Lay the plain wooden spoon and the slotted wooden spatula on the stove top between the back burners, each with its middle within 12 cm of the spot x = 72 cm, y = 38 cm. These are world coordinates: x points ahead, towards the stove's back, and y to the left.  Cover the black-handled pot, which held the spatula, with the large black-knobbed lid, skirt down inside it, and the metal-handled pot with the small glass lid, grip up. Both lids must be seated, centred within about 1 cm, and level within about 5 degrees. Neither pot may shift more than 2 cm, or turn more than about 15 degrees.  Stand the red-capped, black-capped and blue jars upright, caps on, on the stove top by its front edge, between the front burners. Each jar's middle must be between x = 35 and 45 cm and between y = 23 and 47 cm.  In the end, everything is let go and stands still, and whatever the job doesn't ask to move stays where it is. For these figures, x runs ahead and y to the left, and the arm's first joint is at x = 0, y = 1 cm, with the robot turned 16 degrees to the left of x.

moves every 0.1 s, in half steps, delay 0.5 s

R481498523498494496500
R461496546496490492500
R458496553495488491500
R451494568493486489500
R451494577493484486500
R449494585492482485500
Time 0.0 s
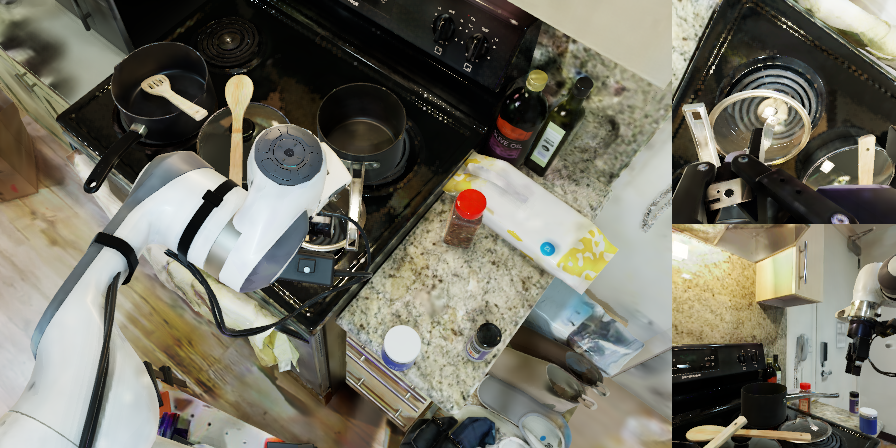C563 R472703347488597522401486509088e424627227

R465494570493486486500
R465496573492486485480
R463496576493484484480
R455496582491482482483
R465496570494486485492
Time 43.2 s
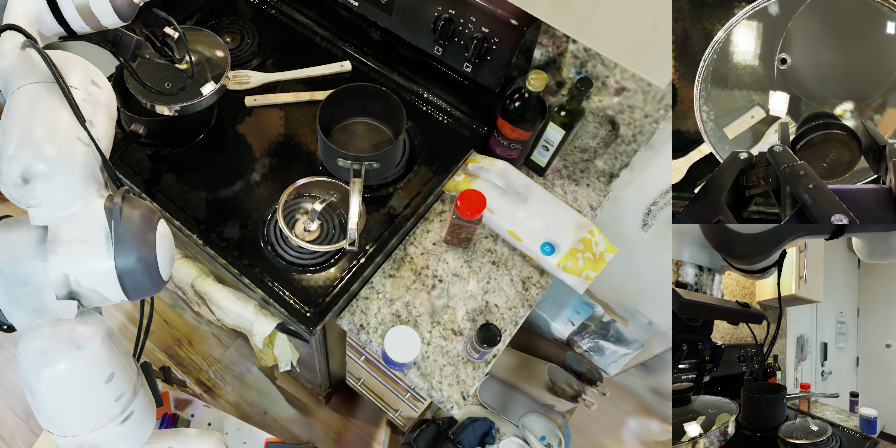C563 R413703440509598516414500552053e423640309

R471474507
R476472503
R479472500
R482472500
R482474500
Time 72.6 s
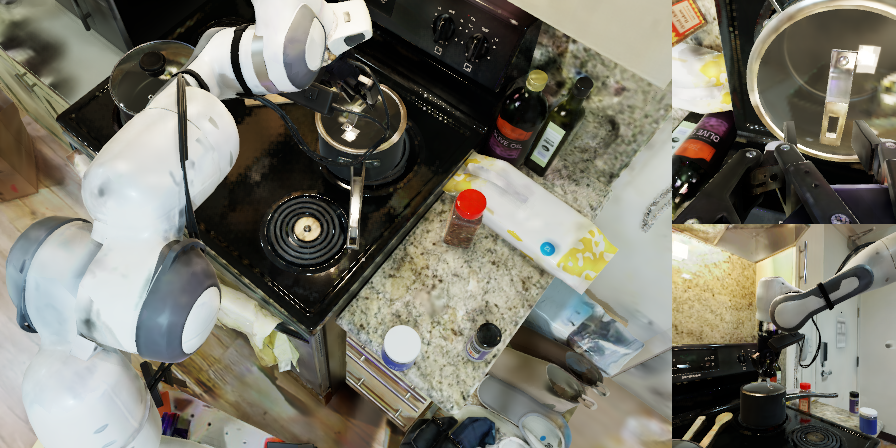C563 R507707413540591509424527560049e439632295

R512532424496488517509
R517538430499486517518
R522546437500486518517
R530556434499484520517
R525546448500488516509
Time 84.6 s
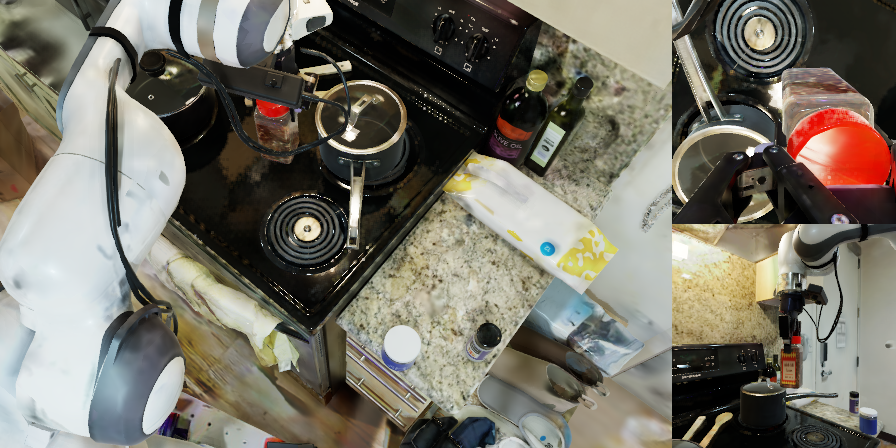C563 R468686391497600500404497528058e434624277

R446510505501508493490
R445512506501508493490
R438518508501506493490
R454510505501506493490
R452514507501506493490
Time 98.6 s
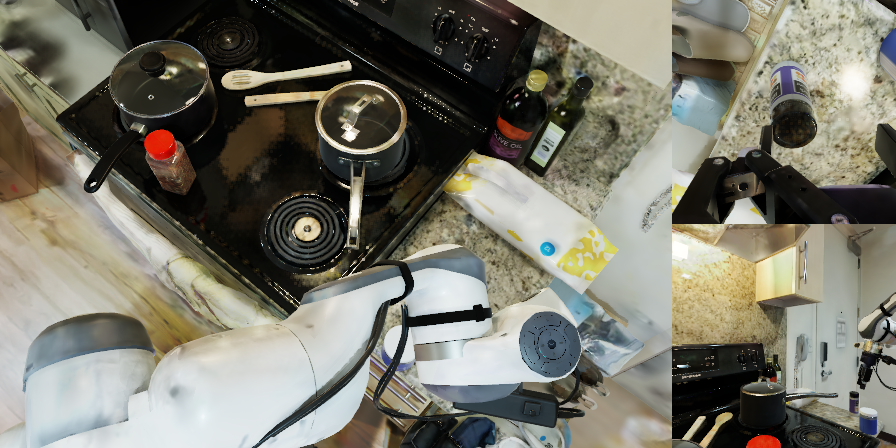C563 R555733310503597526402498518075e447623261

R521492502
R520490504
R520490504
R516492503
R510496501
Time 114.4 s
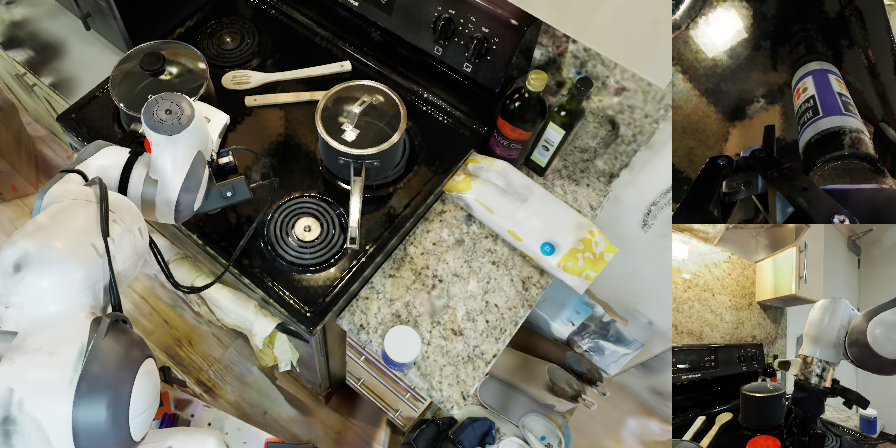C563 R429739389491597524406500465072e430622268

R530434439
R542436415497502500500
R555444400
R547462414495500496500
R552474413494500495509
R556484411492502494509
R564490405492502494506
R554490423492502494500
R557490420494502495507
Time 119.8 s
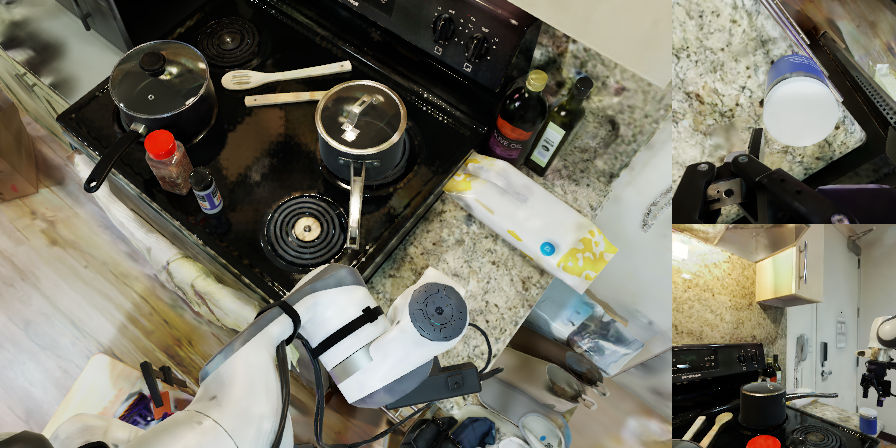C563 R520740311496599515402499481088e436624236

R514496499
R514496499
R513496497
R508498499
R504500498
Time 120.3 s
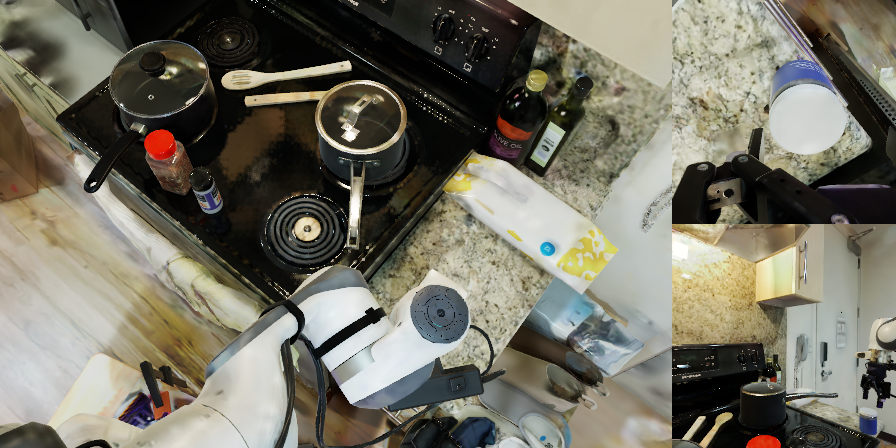C563 R522741311497599515402500481088e437624238

hold
hold
hold
hold
hold
hold
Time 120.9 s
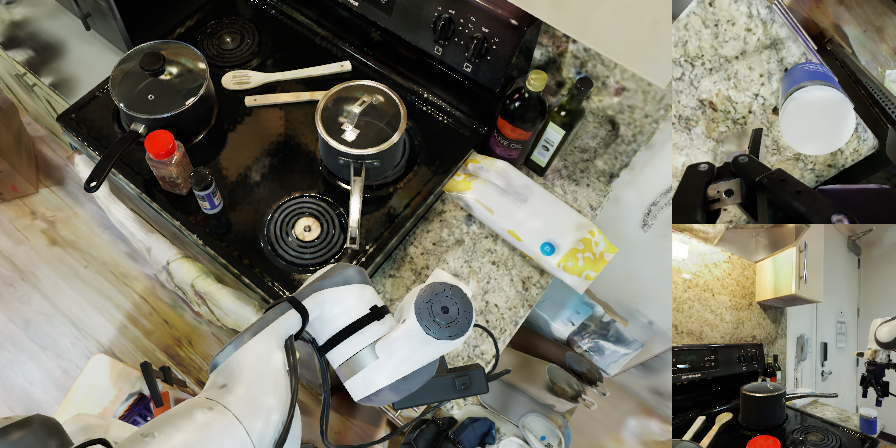C563 R524741310498599514402501482088e437623239

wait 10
R496526505
R496548507
R498564509
R505570507
R509560505
R510552503
R512544502
R512540502
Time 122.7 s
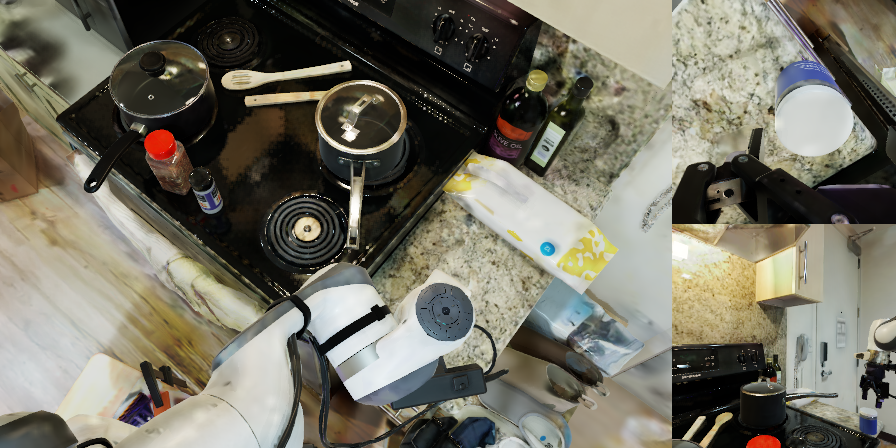C563 R522743311496599515402499482088e438623241

R510538501
R510536501
R510532501
R508530499
R508528499
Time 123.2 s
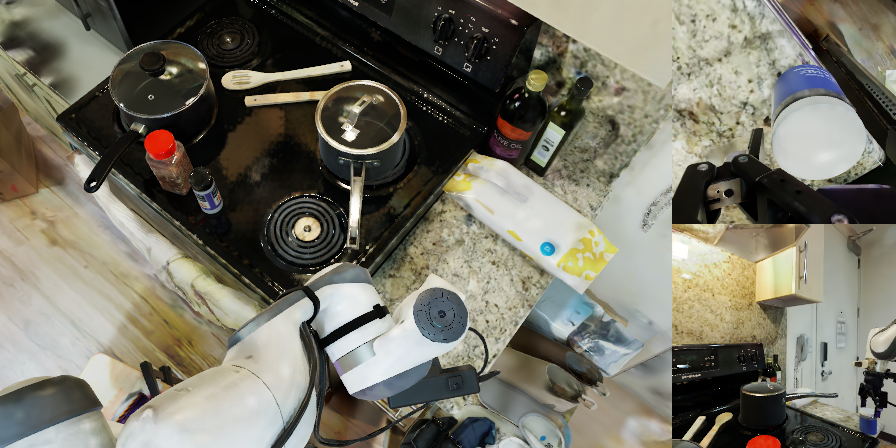C563 R522751312495599514402498482088e442623247

R510524498
R508522496
R508518496500500494460
R508516496500500494460
R508514496500500494460
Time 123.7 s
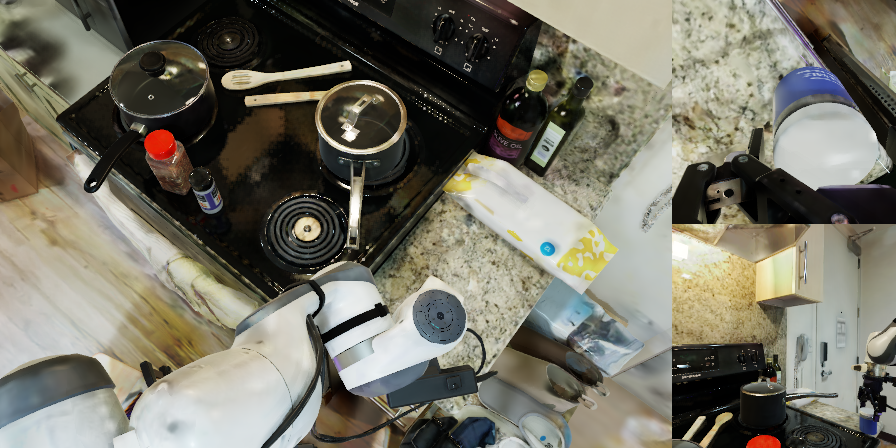C563 R522755313495599514402498482088e443623251

R508512496500500494460
R504510495498500496460
R504510495498500496460
R504510495498500496460
R504510495
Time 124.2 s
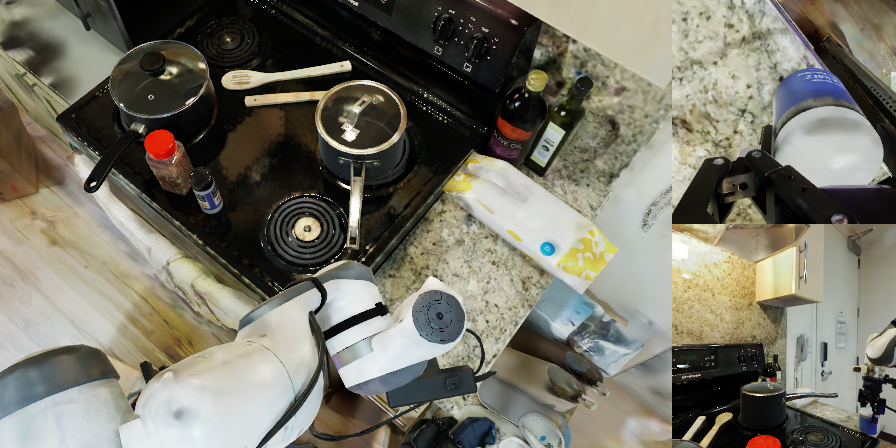C563 R522756313496599514402499482067e444623253

R504510495
R504510495
R502510494
R502510494
R502510494
R501510493
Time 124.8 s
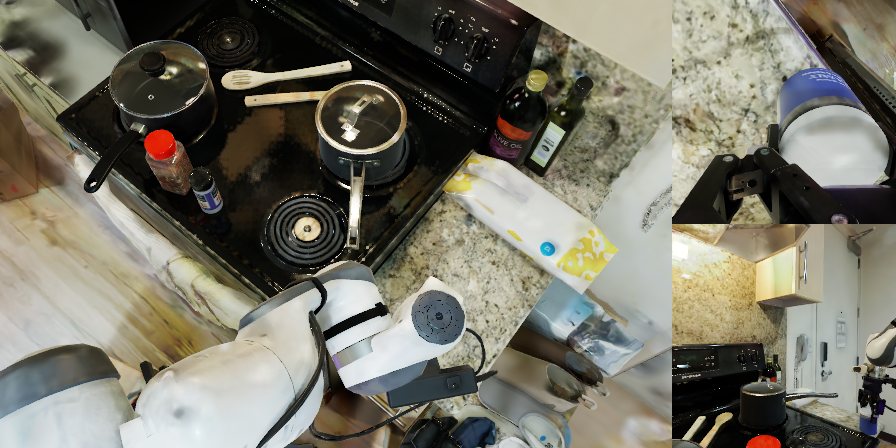C563 R523756313496599514402499482067e444623253

R501510493
R501510493
R501510493
R501510493
R501510493
R493492496
R483474499
R462450508
R445426516
R420402530
R404388537504504501490
R404394537506504500490
R408408532
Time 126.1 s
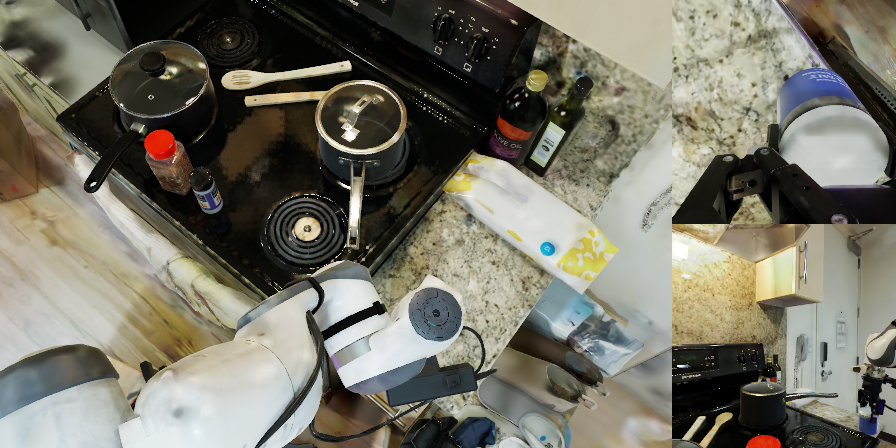C563 R522756314498599512402500481067e442623251

R416422526
R443444509
R446450512
R445452516
R436450527
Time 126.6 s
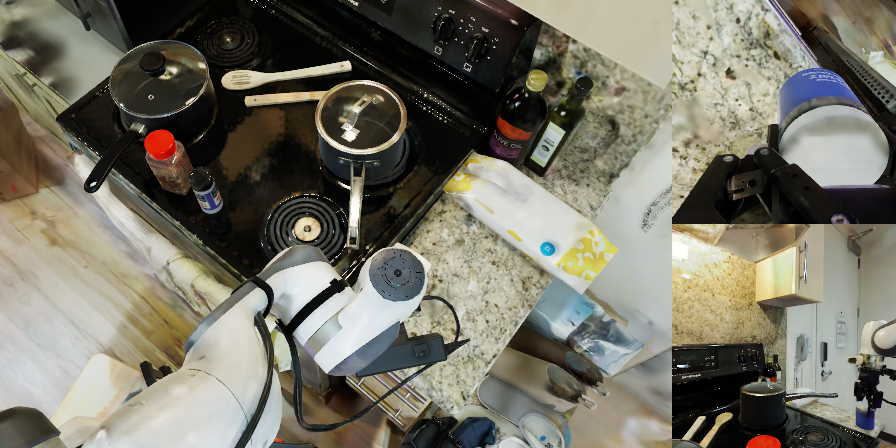C563 R506742324497599514402499480067e436623240

R448456522
R443458528
R438460534
R426460542
R439464532
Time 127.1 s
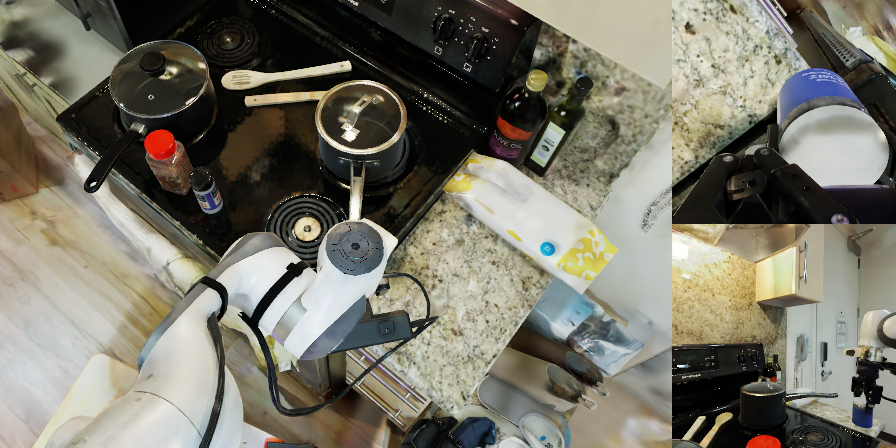C563 R495736330497599515402500480067e431625233

R439466535
R438468539
R430466549
R447468539
R447470544
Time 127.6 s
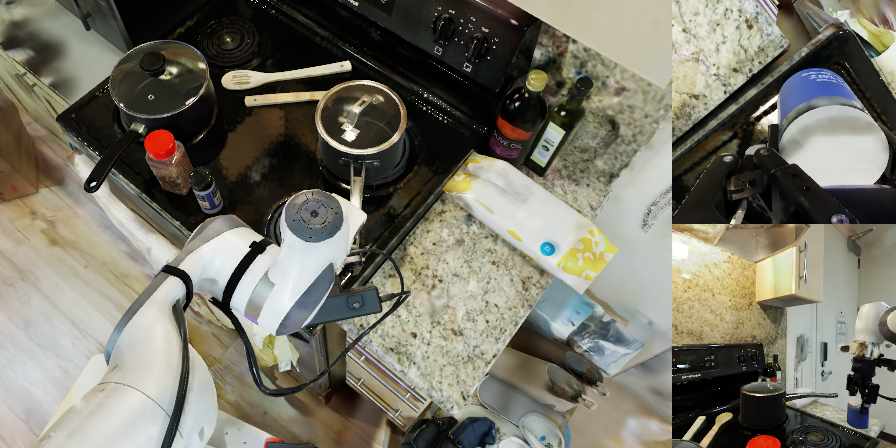C563 R485732338498599514402501480067e430625232

R446472551
R440474562
R455478554
R455484559
R454490564
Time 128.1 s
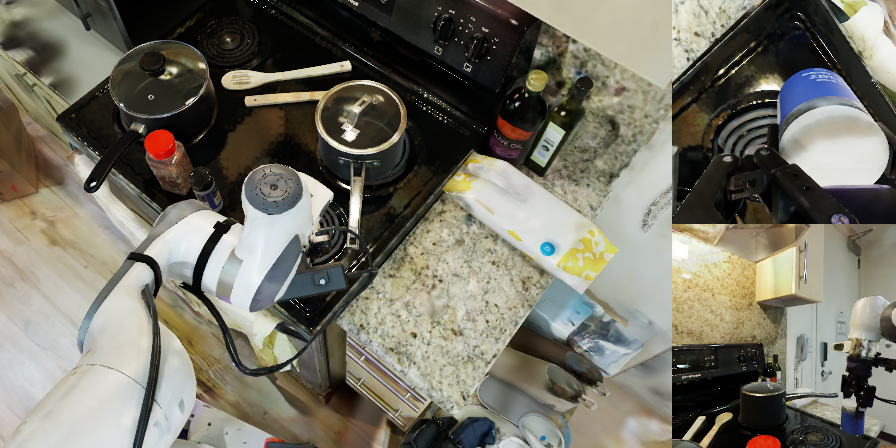C563 R473731345498599515402501480067e430625233

R445492574
R458492562
R457498566
R458506569
R454508574
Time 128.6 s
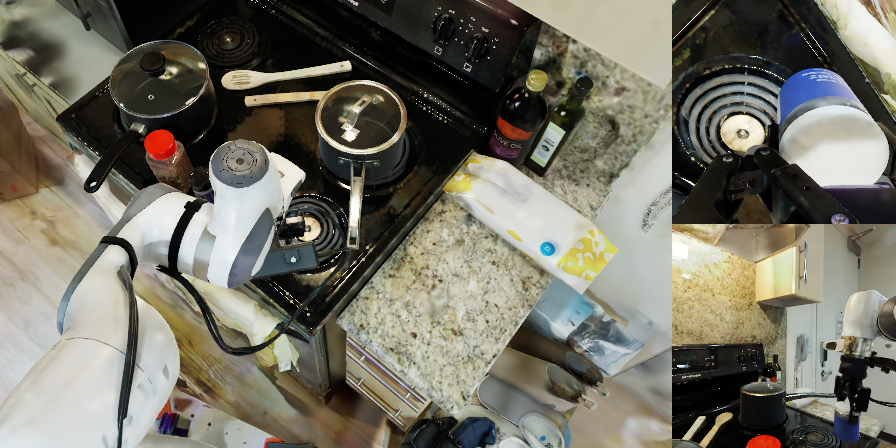C563 R461730354497599514402500480067e431623238

R461506562
R469510555
R479512547
R482512543
R483510538
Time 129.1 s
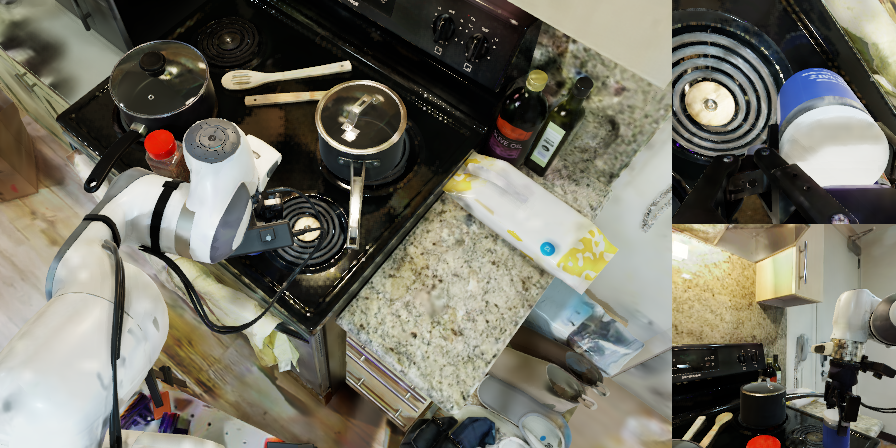C563 R453732363497599514402500480067e431622246

R486504532
R490502528
R493500523
R495500522
R496502520
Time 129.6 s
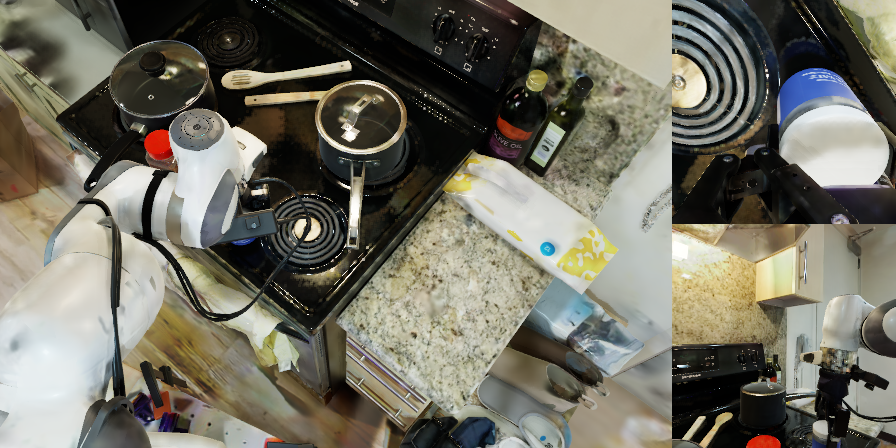C563 R447737370497599513402500480067e431621255

R496502520
R495500519
R496494517
R496490515
R496486515
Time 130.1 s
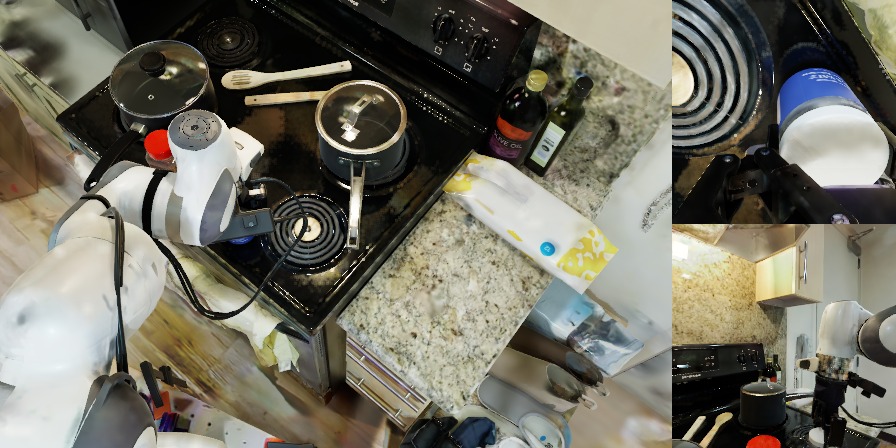C563 R445741372498599513402500480067e431621259

R496486515
R496486515
R497488513
R499492510
R502496504
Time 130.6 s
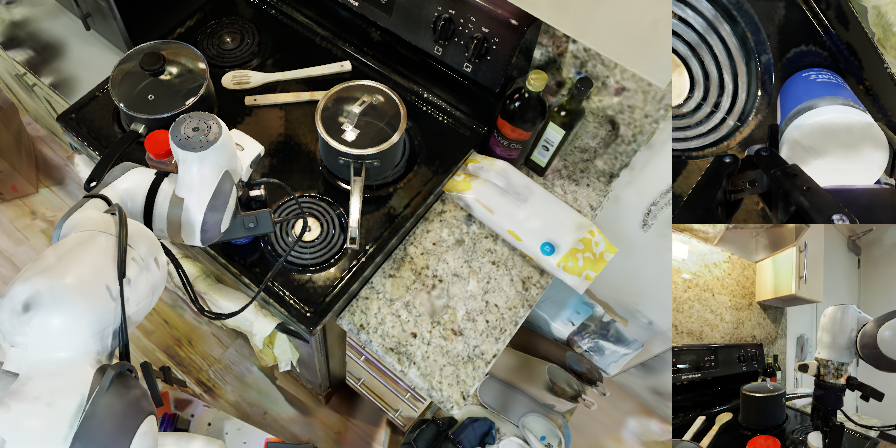C563 R445743372498599513402500480067e431621261

hold
R503500497
R503500497
R503500497
R503500497
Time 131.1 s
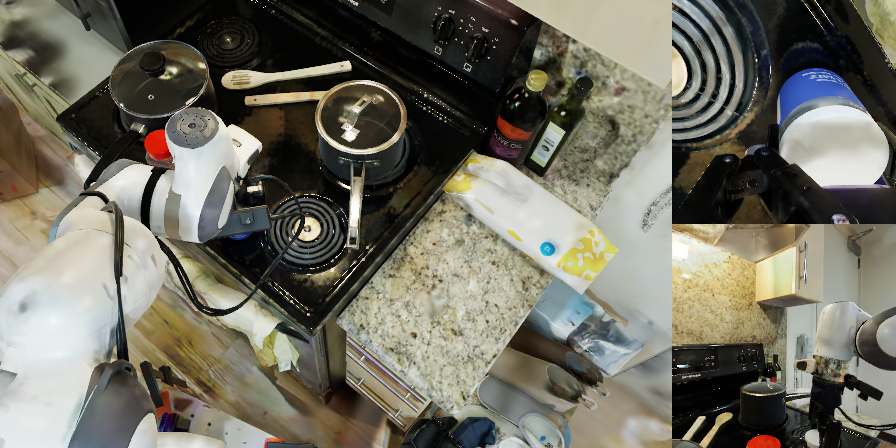C563 R444741374498599514402501482067e431621261

R503500497
R503500497
R503500497
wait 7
R500504500
R500508500
R500512500
R500514500
R500514500
R500512503
R500508503502498501521
R500506503503498500521
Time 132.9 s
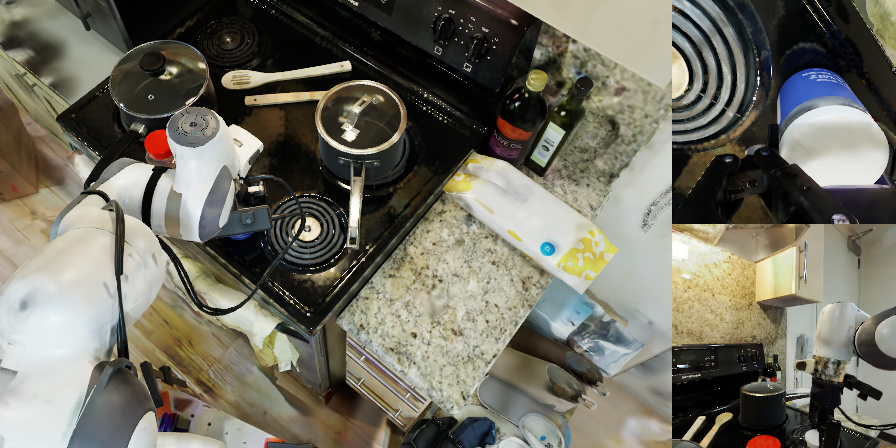C563 R445741374498599513402500482067e431621262

R500506503503498500521
R500508503503498500514
R500508503503500500505
R502508501
R500508500
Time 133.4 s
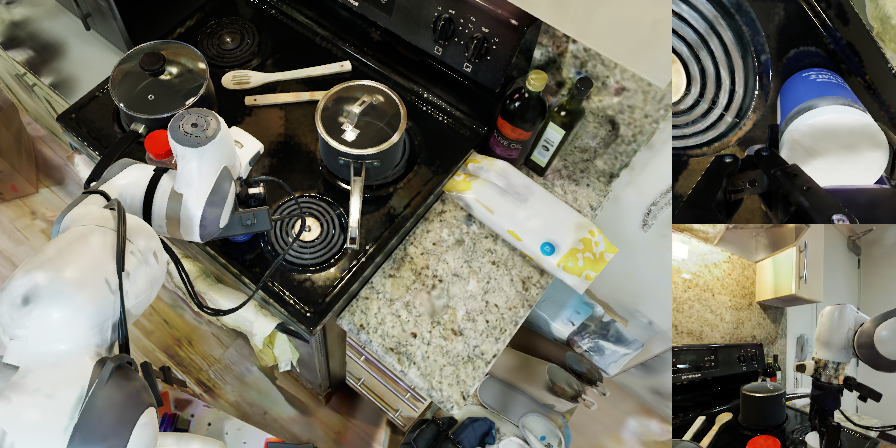C563 R445743374498599513402500482070e431621262

R500508497
R500506497
R498502496
hold
hold
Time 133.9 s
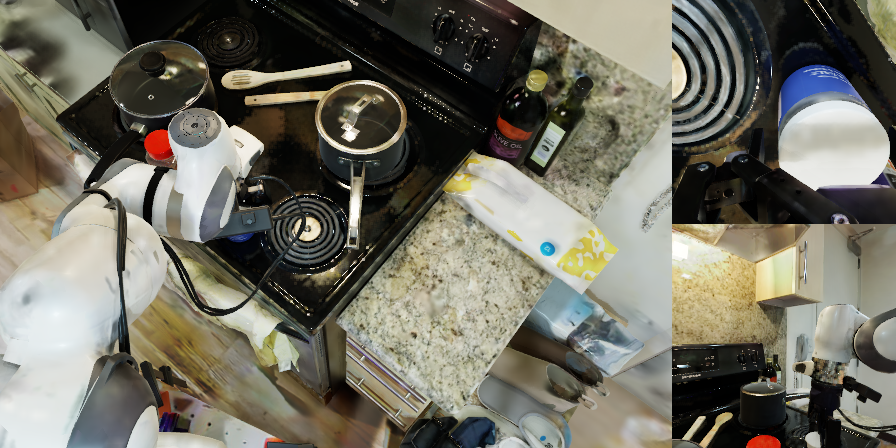C563 R445743375498599514402500482088e431621263

R501476496
R501454493
R502416488
R503386481
R507364470
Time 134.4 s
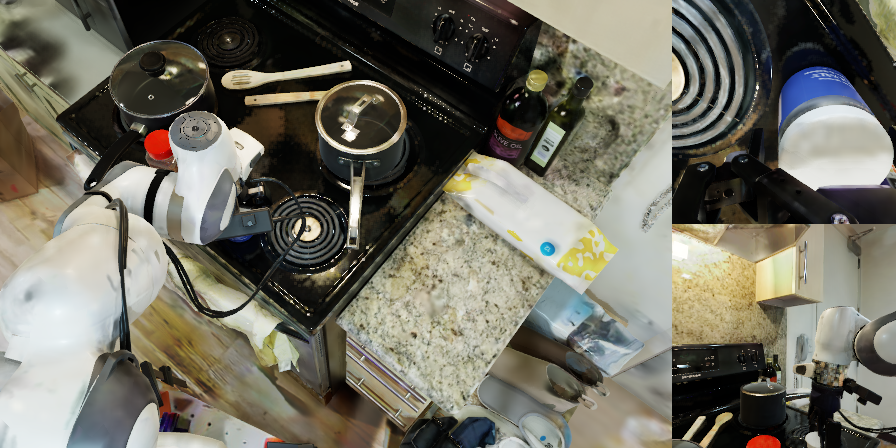C563 R445744374498599514402500482088e431621262

R511354459
R516360450
R519368446495500496500
R521394450494498495500
R522416456494498495500
R517448467494500495500
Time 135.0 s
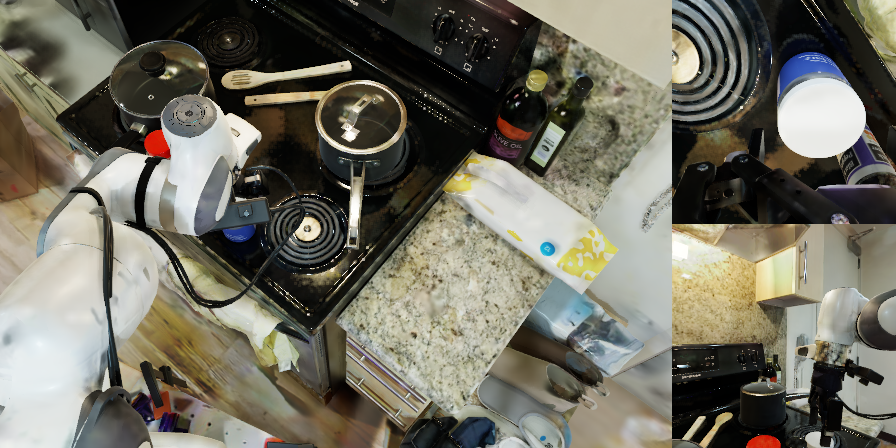C563 R445728373496599516402499482088e430621253

R516470477492500494500
R514486483492500494500
R514490486492500494500
R514490486492500494500
R514490486492500494500
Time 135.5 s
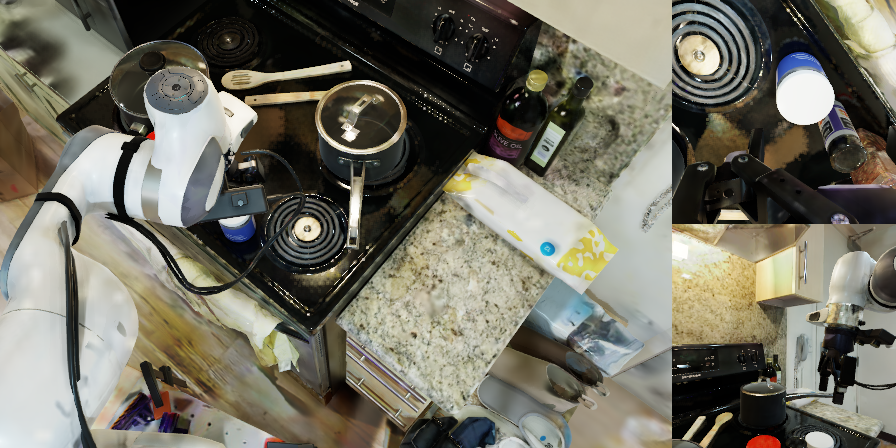C563 R446709367495598517402498482088e430623240

R513490490494502495500
R508492496
R504494498
hold
hold
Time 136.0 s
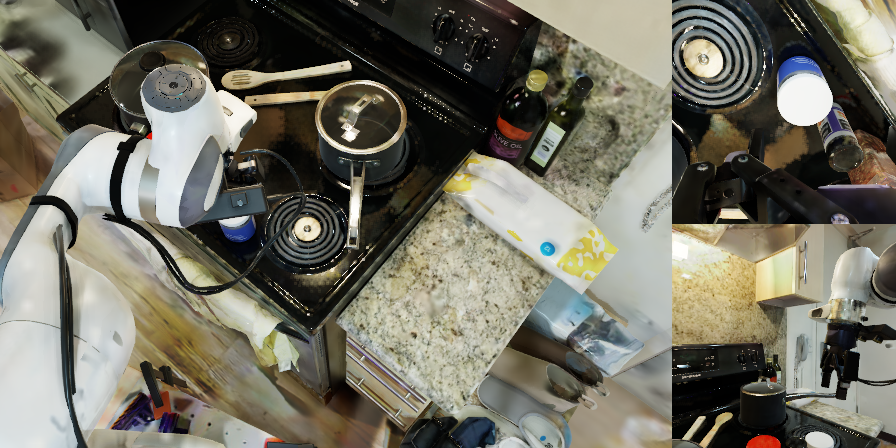C563 R447708366496599515402499481088e429623238

hold
hold
hold
hold
hold
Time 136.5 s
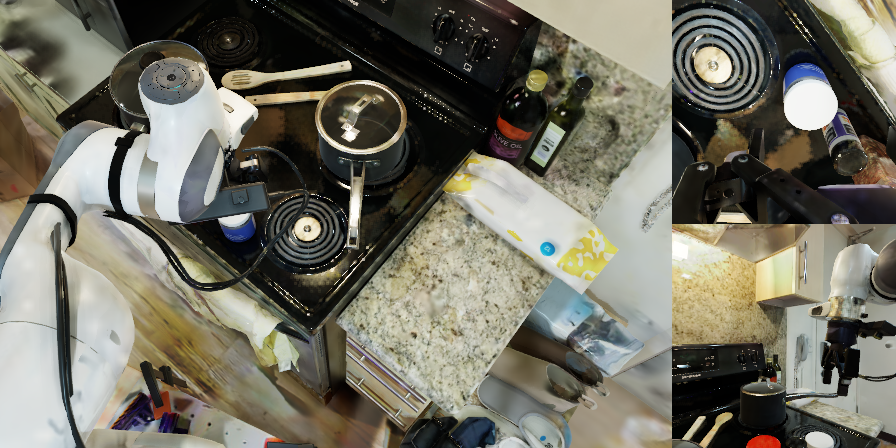C563 R448707365498599514402500482088e429623238

hold
hold
hold
hold
hold
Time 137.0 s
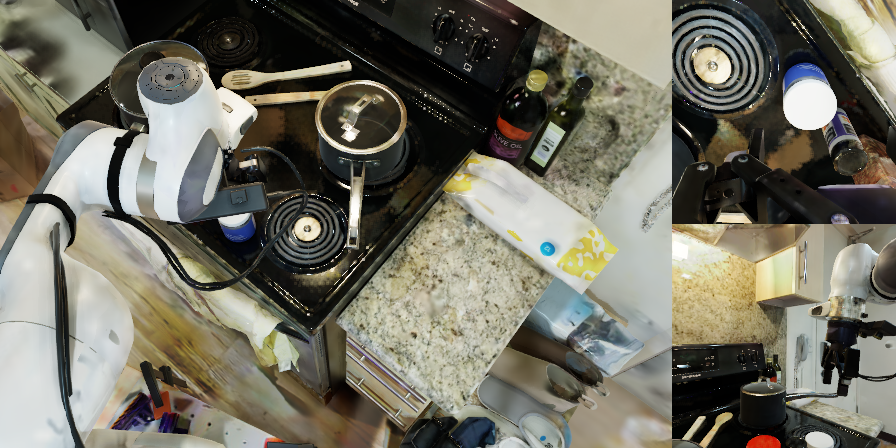C563 R448707365498599514402500482088e429623238

hold
hold
hold
hold
hold
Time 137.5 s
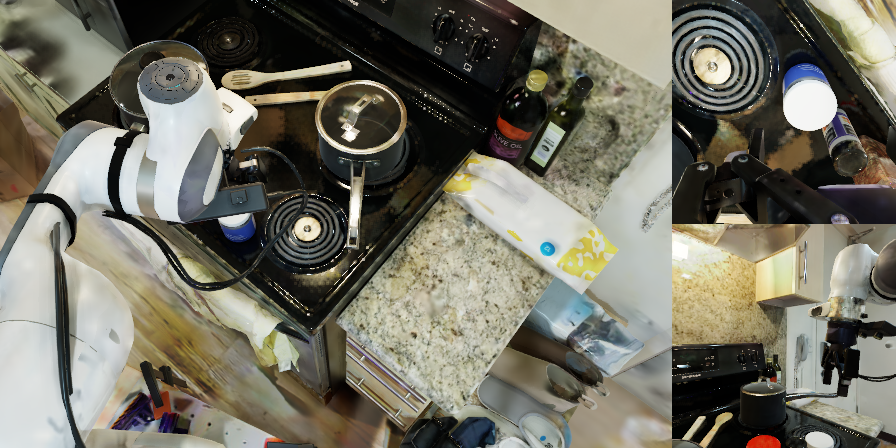C563 R448707365498599514402500482088e429623239

done
